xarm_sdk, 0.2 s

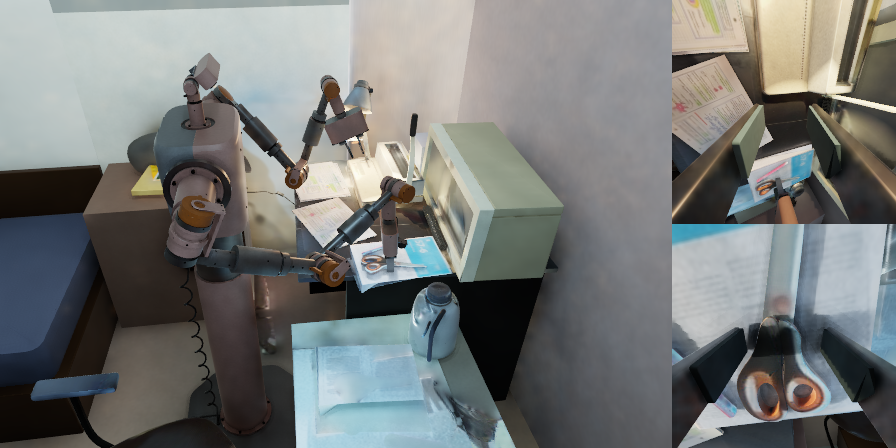R 544 -74 53, 7 -2 -100, -15 -99 1, 62. L 506 359 239, 37 0 -93, 93 0 37, 35. Camera 198 -1307 1071, 11 82 -56, 99 -14 0
right.set_servo_cartesian([544.2, -73.7, 52.8, 179.6, -4.3, -8.5])
right.set_gripper_position(674)
left.set_servo_cartesian([505.8, 358.6, 239.3, 158.4, 0.1, 90.0])
left.set_gripper_position(381)

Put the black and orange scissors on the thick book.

right.set_servo_cartesian([537.7, -79.4, 87.5, 180.1, -4.4, -8.4])
right.set_gripper_position(658)
left.set_servo_cartesian([503.6, 360.9, 237.8, 158.6, -0.1, 90.3])
left.set_gripper_position(380)
